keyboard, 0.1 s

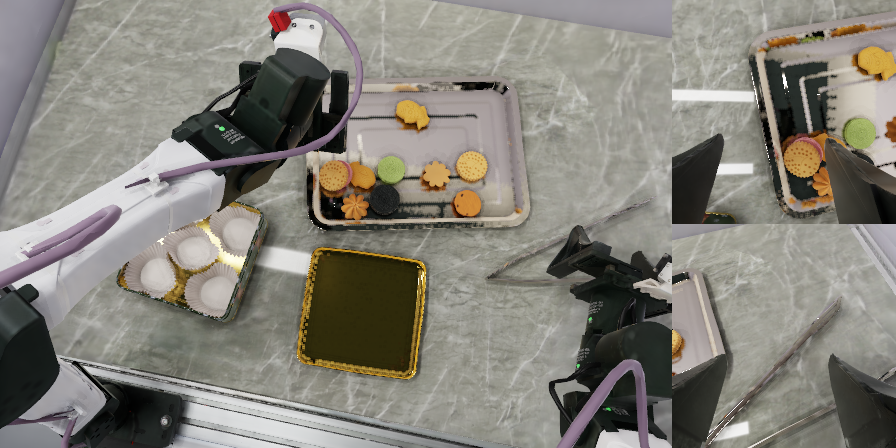R 358 649 126, 37 18 91, 92 9 -39, 83. L -43 639 310, 20 68 70, 98 -10 -18, 83. Camera 767, -1 97 24, 100 1 0

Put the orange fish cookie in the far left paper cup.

L> d13 f4 w5 e2 j1 x8
